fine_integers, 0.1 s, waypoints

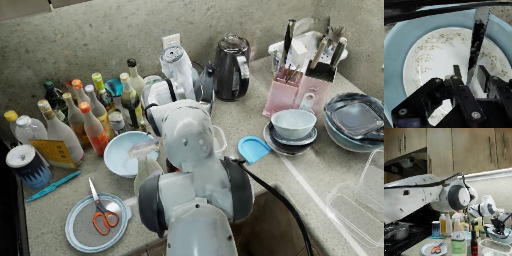R 834 -260 69, 25 -27 -93, -83 44 -35, 30. Camera 78 11 877, 61 -21 -76, -34 -94 -1
83428,-26021,6888,-15234,25903,-5564,2989

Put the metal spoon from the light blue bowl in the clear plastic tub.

83333,-25972,6956,-15294,25937,-5530,39
